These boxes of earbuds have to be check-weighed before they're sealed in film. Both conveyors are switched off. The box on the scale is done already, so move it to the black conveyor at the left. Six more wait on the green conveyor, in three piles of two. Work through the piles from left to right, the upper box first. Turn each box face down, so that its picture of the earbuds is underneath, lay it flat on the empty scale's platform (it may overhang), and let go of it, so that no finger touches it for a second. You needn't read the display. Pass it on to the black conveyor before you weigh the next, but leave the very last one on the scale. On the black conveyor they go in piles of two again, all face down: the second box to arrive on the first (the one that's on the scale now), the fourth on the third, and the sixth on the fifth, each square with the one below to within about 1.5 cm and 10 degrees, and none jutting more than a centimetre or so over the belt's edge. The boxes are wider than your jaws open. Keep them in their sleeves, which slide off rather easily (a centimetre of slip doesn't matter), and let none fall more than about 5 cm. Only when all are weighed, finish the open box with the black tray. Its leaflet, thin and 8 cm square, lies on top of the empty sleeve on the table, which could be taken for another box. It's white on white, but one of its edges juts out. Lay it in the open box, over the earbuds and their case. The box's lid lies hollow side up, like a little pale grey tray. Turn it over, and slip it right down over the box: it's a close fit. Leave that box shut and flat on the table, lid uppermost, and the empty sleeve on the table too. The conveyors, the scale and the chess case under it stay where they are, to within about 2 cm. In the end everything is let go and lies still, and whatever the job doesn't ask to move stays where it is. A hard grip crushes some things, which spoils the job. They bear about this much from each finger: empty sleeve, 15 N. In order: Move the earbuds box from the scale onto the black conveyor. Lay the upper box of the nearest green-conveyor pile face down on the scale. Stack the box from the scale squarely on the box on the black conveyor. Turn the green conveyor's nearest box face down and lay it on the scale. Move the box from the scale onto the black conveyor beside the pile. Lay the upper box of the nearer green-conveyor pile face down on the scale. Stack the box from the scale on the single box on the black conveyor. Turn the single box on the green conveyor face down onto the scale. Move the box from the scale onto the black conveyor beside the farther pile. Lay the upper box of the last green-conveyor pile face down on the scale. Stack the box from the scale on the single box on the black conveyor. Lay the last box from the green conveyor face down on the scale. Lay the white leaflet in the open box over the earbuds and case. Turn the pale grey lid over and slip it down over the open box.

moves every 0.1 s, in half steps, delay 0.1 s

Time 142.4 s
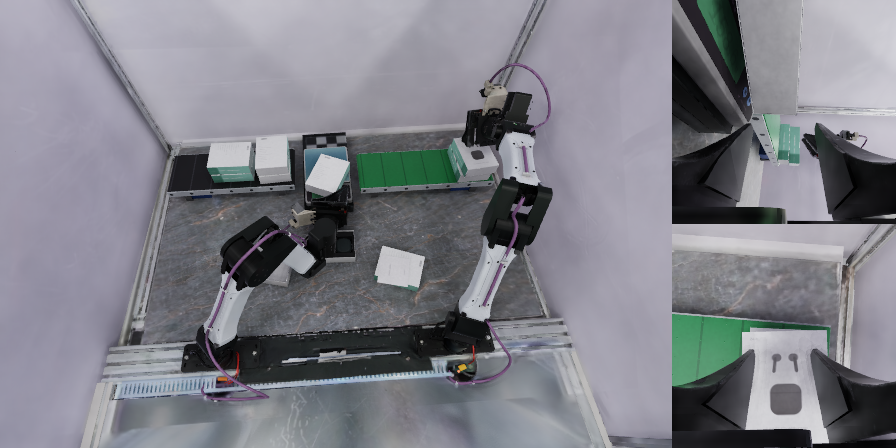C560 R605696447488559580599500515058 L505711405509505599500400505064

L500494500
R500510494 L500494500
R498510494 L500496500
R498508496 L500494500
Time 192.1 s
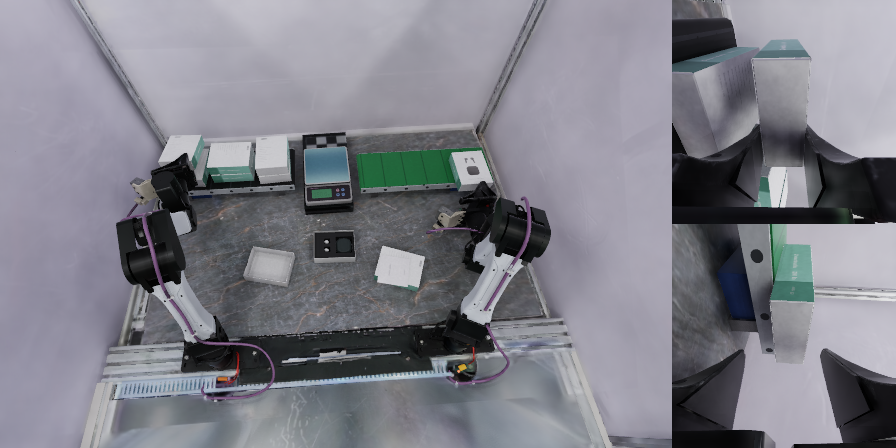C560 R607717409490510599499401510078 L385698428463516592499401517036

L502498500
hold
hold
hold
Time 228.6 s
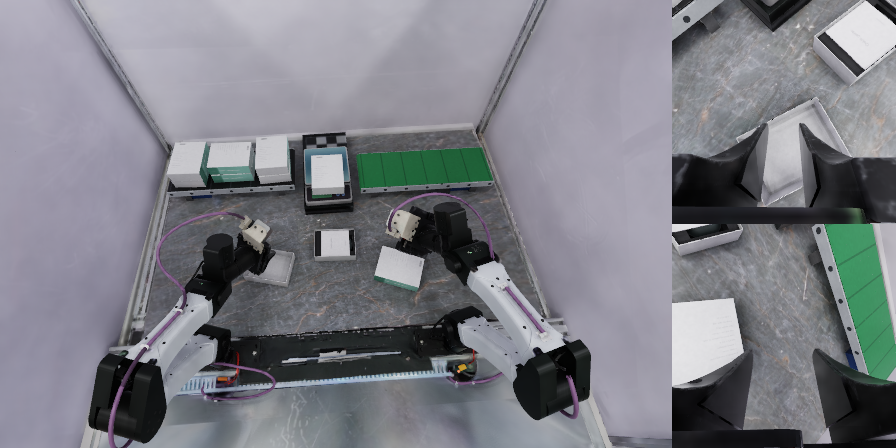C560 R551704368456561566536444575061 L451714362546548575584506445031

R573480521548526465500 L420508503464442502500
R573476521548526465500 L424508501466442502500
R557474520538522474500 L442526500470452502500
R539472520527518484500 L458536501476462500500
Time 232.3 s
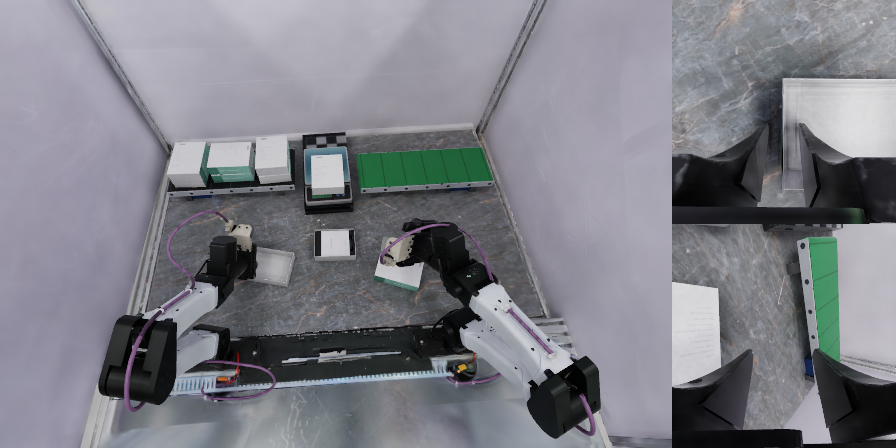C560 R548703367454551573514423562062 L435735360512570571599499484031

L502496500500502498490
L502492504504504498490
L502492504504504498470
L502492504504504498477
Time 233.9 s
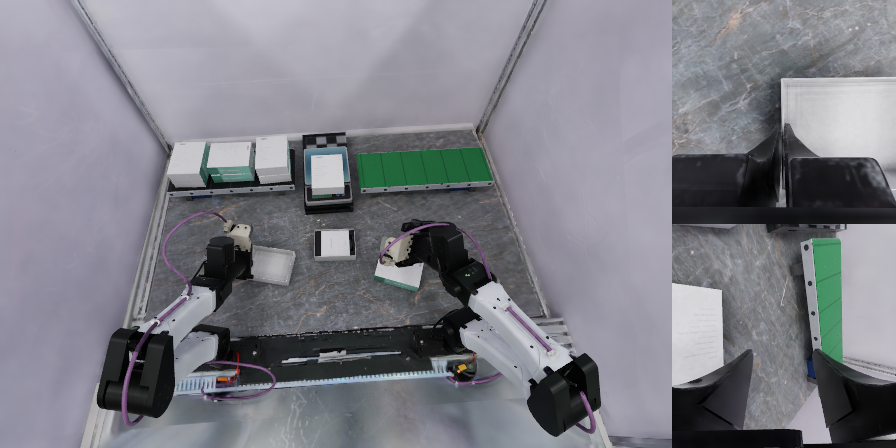C560 R547704367452553570512425565062 L436730359515566573598498482002

R424458495510450503500 L507426486469502482499
R420452493512448505500 L523444489459502475499
R414448491514442505500 L541462485452506471499
R412450490512440507500 L569478492450506469499
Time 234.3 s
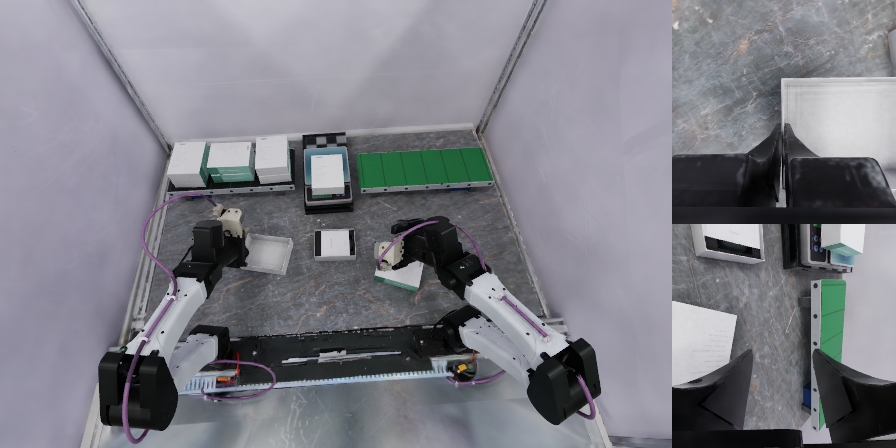C560 R537703366437554557497426567062 L438716361522571567597488481002

R414452491512442507500 L586480503456504469499
R423454487512446507500 L592490504462502472499
R427454485514448507500 L602494502464500472499
R429456486514448507500 L600492508468498472499
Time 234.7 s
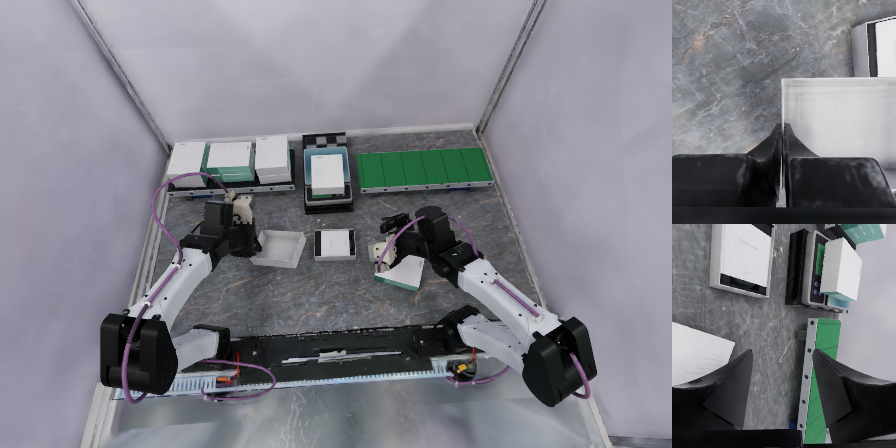C560 R528702366428553544485426566062 L448715363532578553595475480002

R429454484514448507500 L604490511470496472499
R443462486512458507500 L578488507477496479499
R443462482510458507500 L580488509475494478499
R443464480508458504500 L585486511475496478499
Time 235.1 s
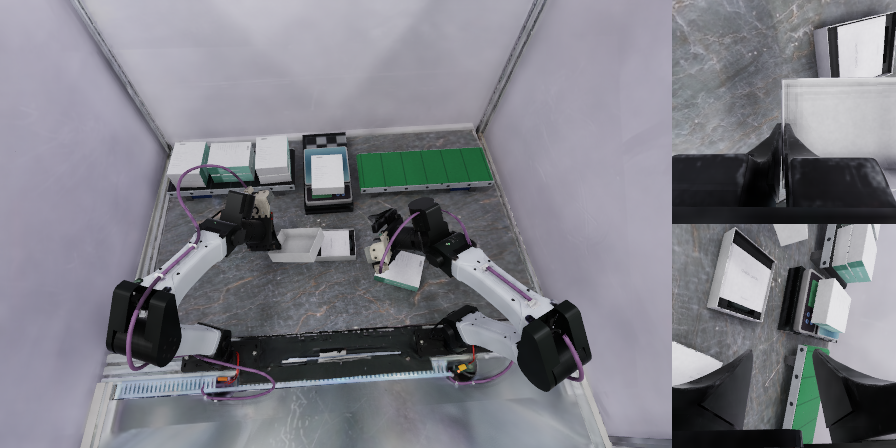C560 R521699365420551532475424560062 L460716364540581543592463483002

R439464482508456504500 L595484516475496476499
R449470481506462504500 L579488511477498481499
R467478478504470504500 L568488506479496483499
R479484477502478502500 L560484510483496483499
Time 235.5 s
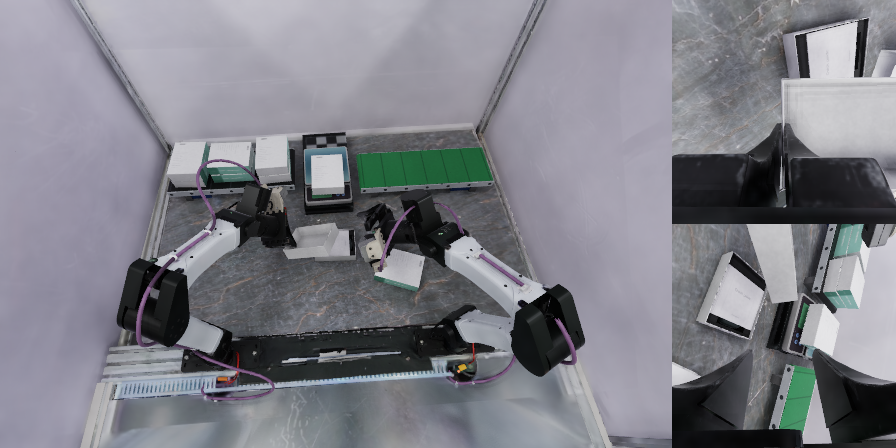C560 R514696366416550522468422554062 L472716366547581535588454488002

R485484477502482502500 L560484510485498485499
R487484481502486502500 L556488508485498487499
R487484483500488502500 L550488507487498487499
R489486483500488502500 L544486509489498489499
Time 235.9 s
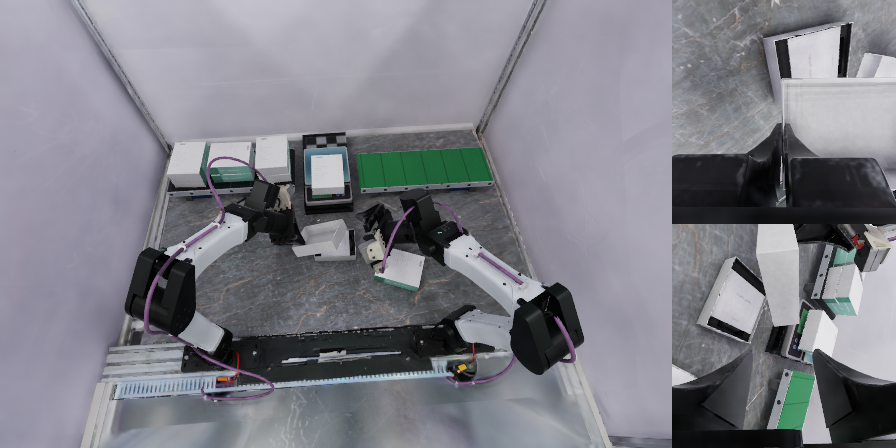C560 R514696365415550520466422553062 L477716367550581531586450490002

R489486485500490502500 L540486507491498489499
R495492490500492502500 L540486508493500492499
R497498492 L540486507493500492499
L538488506491500491499
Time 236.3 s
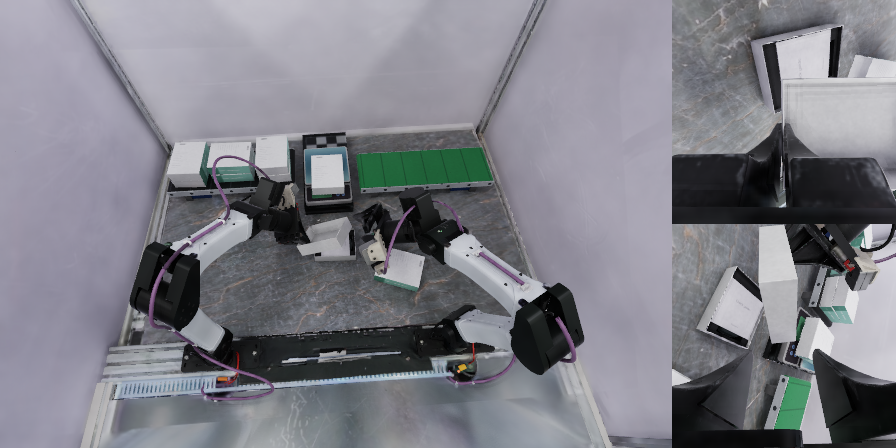C560 R512694363414549516465422551062 L480716368553580529585447492002

L530488506492500494499
L524488505494500494499
L520488503496500496499
L520488503496498496499
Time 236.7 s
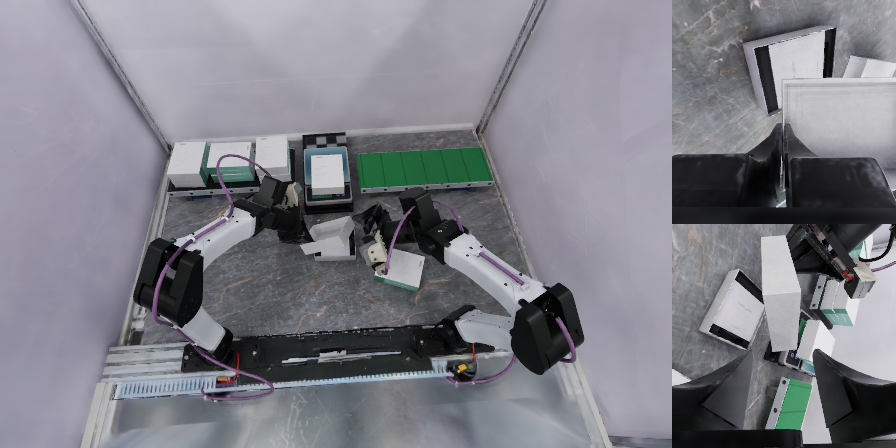C560 R512694363414549515464422551062 L482716368554580527584446493002

L520488503496498496499
L518488503496498496499
L516490501
L508494499
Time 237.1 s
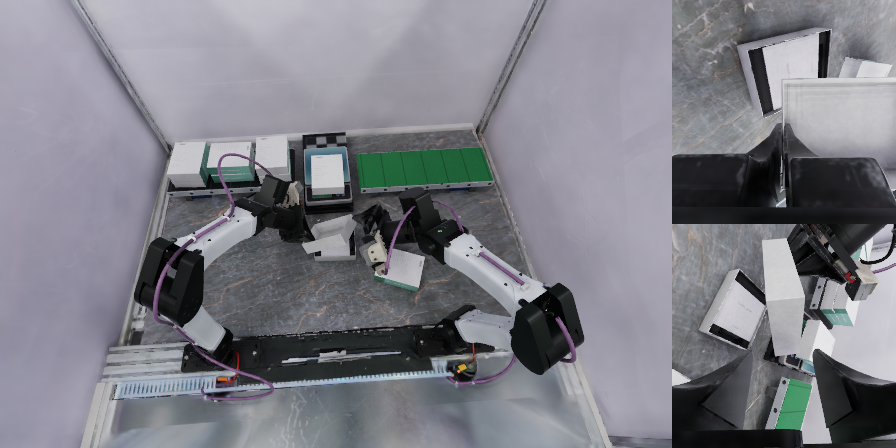C560 R512694363414549515464422551062 L484714369555579528583444493002

L504500496
L500502496
L498504496
L498502496
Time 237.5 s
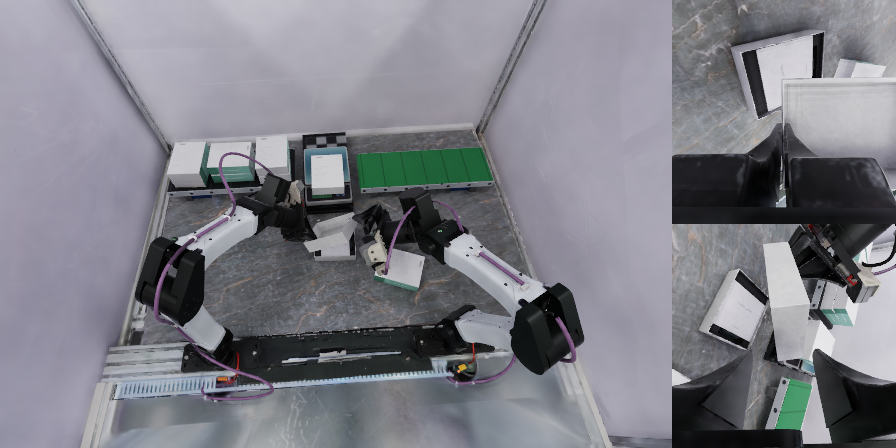C560 R512694363414549515464422551062 L485714369556578527582444494002

L498502498
hold
hold
hold
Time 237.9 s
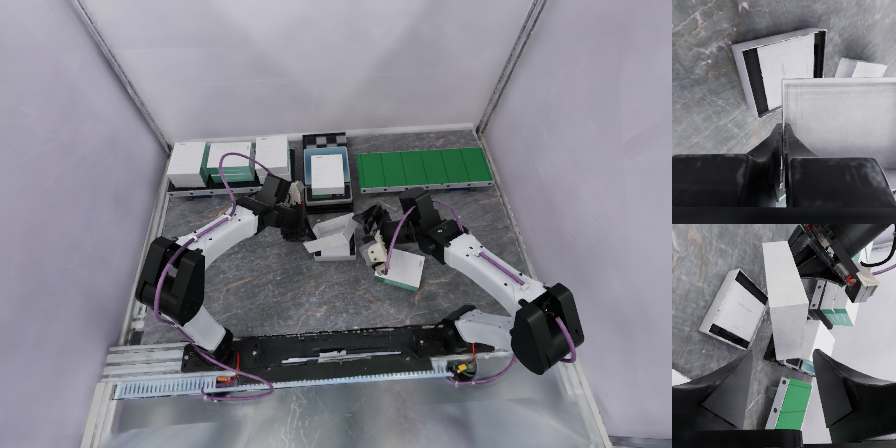C560 R512694363414549515464422551062 L485714369555579527583444495002

R490504505
R479510511
R481510511
R479518513498502498500
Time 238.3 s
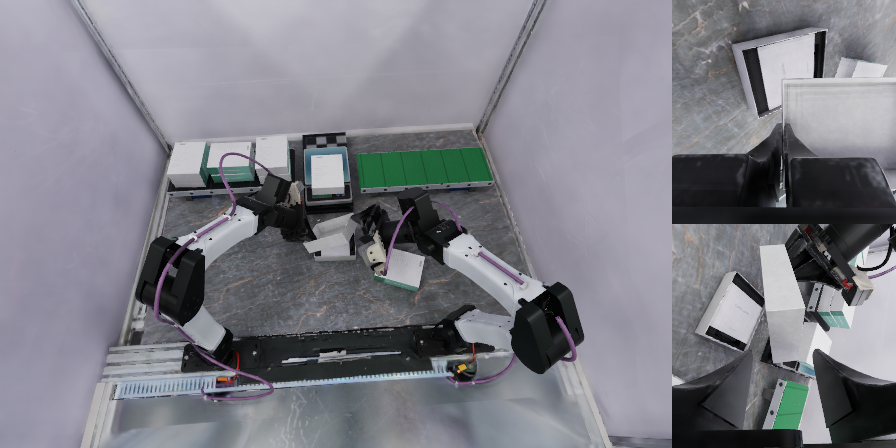C560 R511694363413548514464421549062 L485714369555579527583444495002

R481518515
R479516515
R485514513498502498500
R489510513
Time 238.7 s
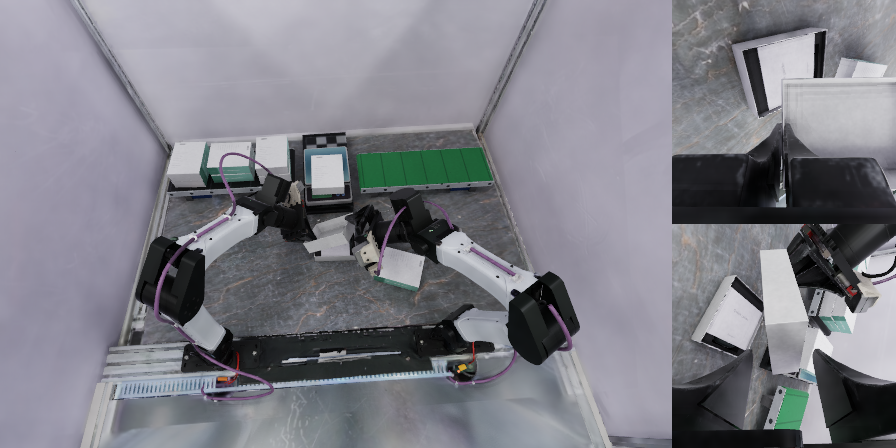C560 R507697364414549513463421549062 L485714369555579527583444495002

R487510511
R485512511
R483516511
R487514511
